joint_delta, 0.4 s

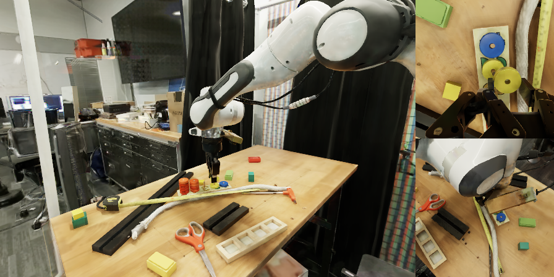R joints 4 30 -10 -95 7 125 -67, 679 -47 61, 1 0 -100, -85 53 -1, 35. Camera 130 478 406, 71 -66 -24, -69 -73 -4

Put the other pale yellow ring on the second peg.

R487515507525494484444480
